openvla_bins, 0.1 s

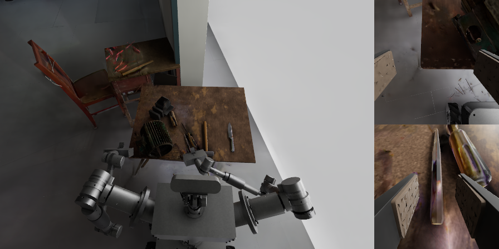R 23 182 1400, -24 -32 92, 96 -24 16, 35. L -399 165 1266, 3 0 100, 100 2 -3, 78. Camera 1288, -1 -57 -82

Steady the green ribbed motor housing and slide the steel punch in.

128 129 129 128 128 128 110 128 128 128 128 128 128 254
